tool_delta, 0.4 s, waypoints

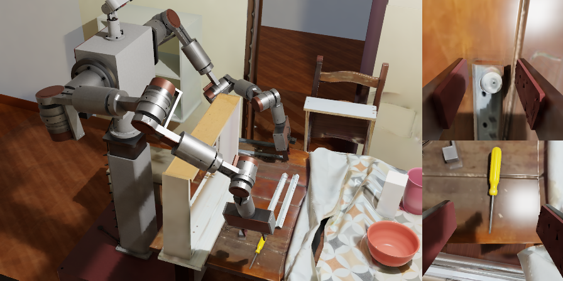R 145 1165 1154, 22 92 32, 92 -9 -37, 60. L 334 1269 1742, 25 97 -7, -25 0 -97, 38. Camera 1296, 0 56 83, 100 0 0

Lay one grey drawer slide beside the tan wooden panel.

R500500500500500500499 L498499508500499500462
